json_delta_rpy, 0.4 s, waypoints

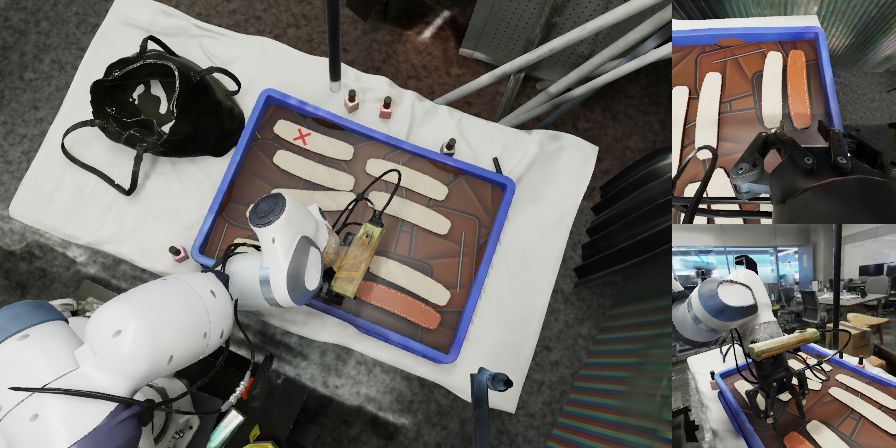R 381 -319 104, -6 -50 -87, -99 12 1, 62. Camera 229 -324 1272, 21 7 -97, 33 -95 0

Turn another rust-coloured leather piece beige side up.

{"arm": {"position": {"x": -8.1, "y": -14.0, "z": -12.8}, "rotation": {"roll": 0.1, "pitch": -0.4, "yaw": 2.2}, "grip": 0.71}}
